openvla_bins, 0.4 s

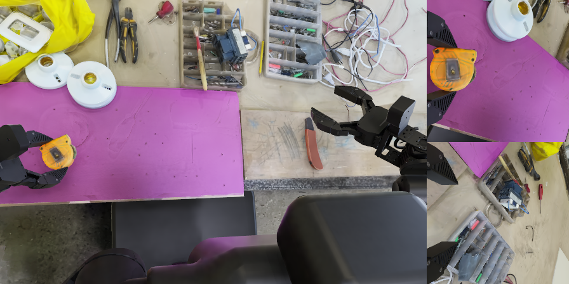R 284 -112 812, -63 -52 57, 74 -63 25, 90. L -358 33 702, 22 -10 97, 46 89 -1, 66. Camera 853, 24 -14 -96

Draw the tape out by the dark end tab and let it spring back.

107 135 130 131 128 99 212 165 123 135 128 129 133 59
